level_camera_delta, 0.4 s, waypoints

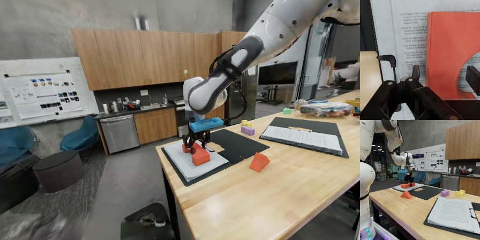R 55 335 536, 1 100 -3, -93 0 -38, 63. Camera 369, -3 30 95, 100 10 0

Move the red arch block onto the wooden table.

R502502503503500502501
